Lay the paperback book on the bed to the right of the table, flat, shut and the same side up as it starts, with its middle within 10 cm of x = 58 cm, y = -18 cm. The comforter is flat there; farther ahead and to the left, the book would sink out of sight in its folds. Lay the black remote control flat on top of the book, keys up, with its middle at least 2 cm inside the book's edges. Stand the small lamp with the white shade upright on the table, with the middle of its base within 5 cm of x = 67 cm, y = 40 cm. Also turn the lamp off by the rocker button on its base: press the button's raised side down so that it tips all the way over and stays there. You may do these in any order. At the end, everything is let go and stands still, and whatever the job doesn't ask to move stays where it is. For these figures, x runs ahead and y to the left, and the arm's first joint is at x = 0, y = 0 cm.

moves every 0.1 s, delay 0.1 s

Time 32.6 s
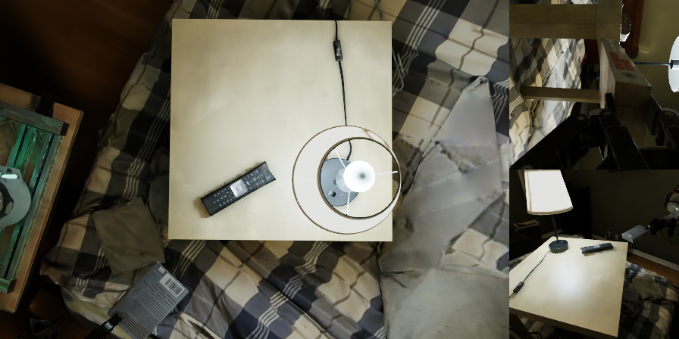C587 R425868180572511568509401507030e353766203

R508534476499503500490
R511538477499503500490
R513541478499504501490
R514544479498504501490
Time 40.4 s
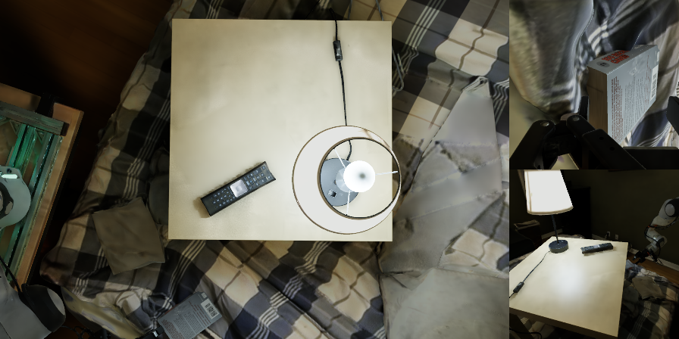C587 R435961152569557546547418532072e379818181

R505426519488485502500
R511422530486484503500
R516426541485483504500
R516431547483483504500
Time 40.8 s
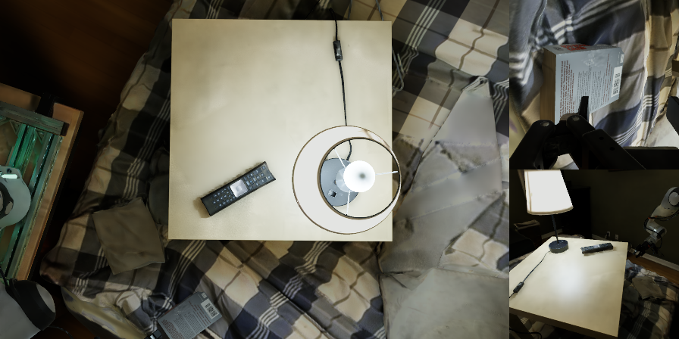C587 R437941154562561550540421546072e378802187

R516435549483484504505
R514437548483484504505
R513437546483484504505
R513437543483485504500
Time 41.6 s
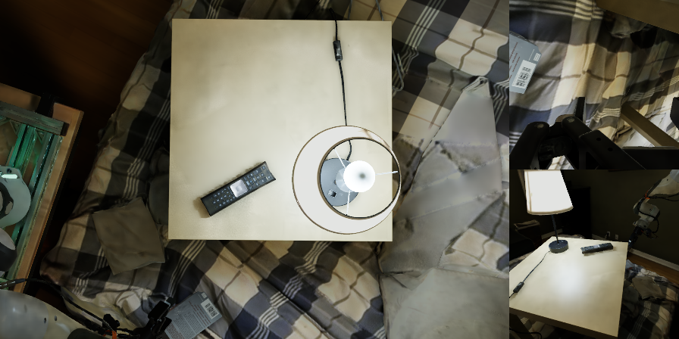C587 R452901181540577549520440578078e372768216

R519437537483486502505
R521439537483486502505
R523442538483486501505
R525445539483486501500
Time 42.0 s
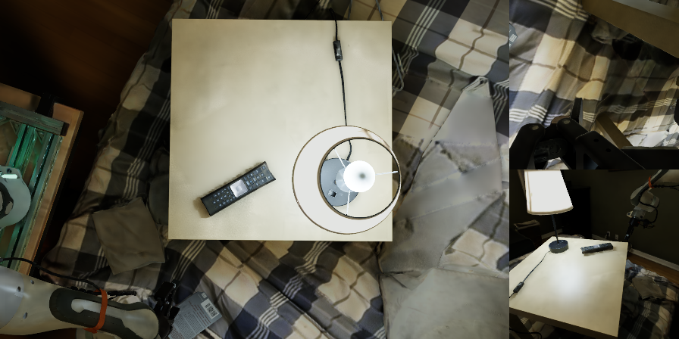C587 R459882194529585544507452587083e363759227

R528448541484486500500
R530451542484486500500
R534454543484486500500
R536456544484485500500
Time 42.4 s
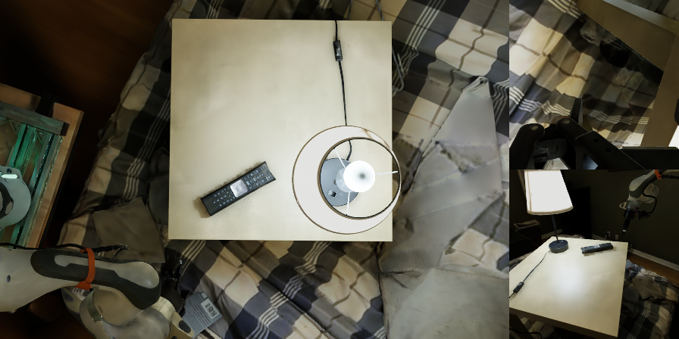C587 R465866208520591536492465593084e355754234

R535464542486486500500
R533471540489487500500
R531477536490489500500
R530483535491490501500
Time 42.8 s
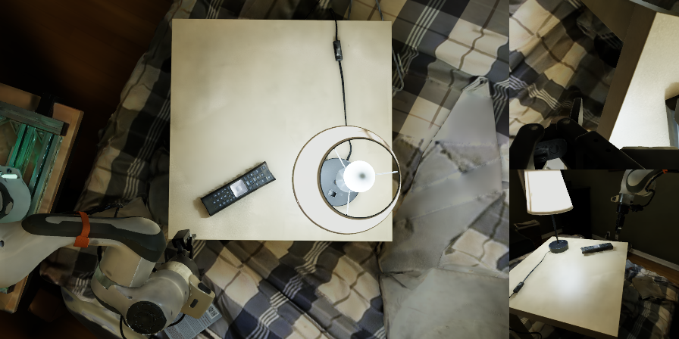C587 R472855222515595526478478595084e353753238

R531488537491490501500
R534492539491490501500
R530496529493492501500
R532499530494492501500
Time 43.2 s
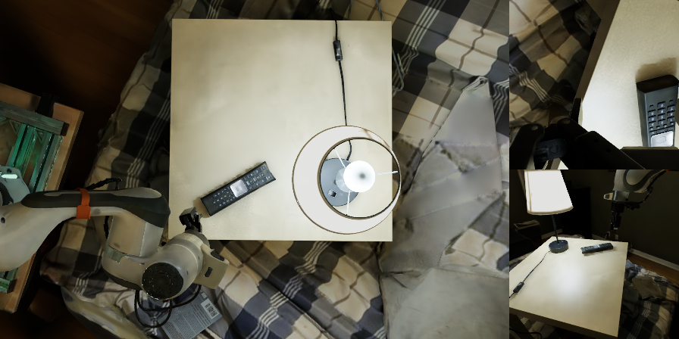C587 R477851233512598519467486594084e355754240

R533500532493492501500
R535500536493492501500
R532501534494493500500
R531501532495493500500
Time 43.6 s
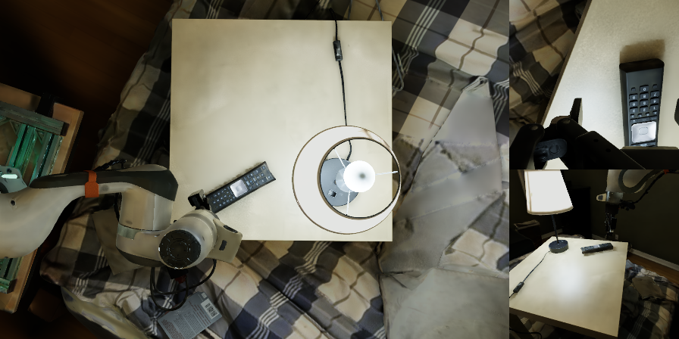C587 R482850243509599513460492591084e359755242

R528501527495494500500
R526500523496495500500
R525500521496496500500
R523500519497496500500
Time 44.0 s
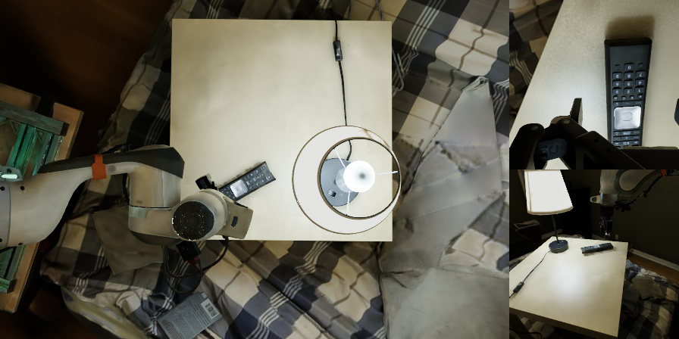C587 R486850250508599508454496589084e364756244

R521501516498497500500
R520501515498498500500
R519501514498498500500
R519501514
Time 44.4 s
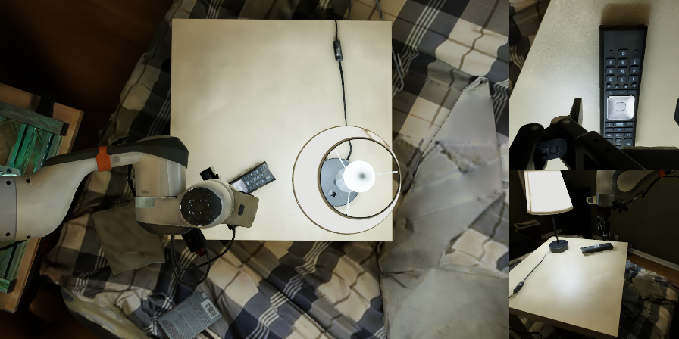C587 R489850254507600506451498587084e366758245

R518501515499498499500
R517501513
R515501510
R514501507
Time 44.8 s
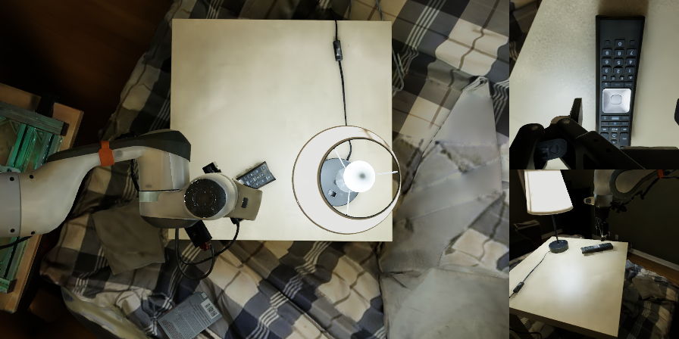C587 R490850256507600505450499586084e368758246

R513501506
R513501506
R511502505
R508502503
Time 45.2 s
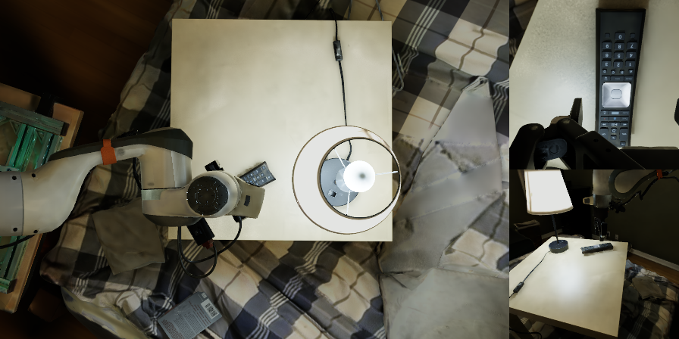C587 R492850257507600505449500586084e369759246

R505501501
hold
hold
R498499498
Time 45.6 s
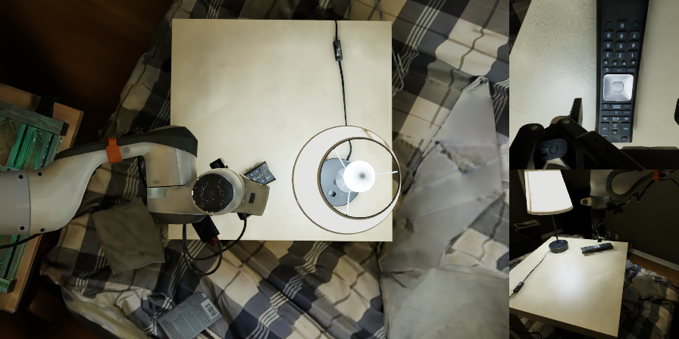C587 R494851258508600505449500586084e371760246

R497499499
R497499500
R497499500
R497499500
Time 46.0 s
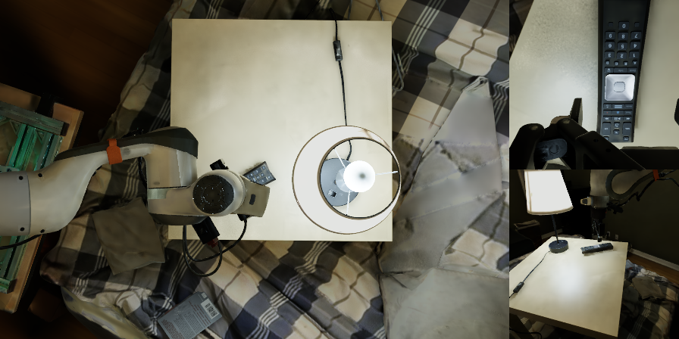C587 R494850258507600505450500586084e371760246

R497499500
R497499500
R497499500
R499514500
R502529501
R504541501499499500500
R509548502
R511544502500499498494
R511536502500500498494
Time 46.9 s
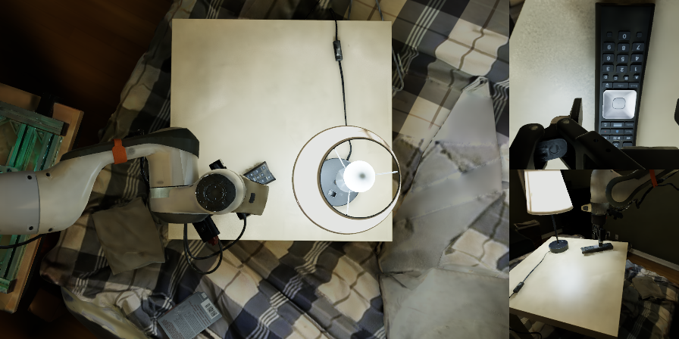C587 R493859258505600504449499586083e373761246

R510523501501500497460
R509512500500500497460
R508506500500500497460
R507504501500500497460
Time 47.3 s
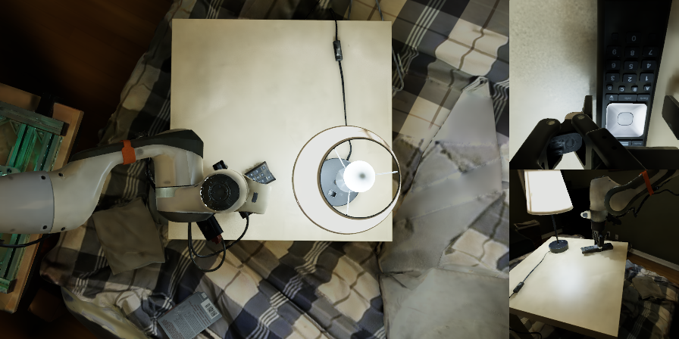C587 R494866258505600504449499586061e376763246

R507504501501500497460
R507504501501500497460
R506504501501500497460
R504504501501500498460
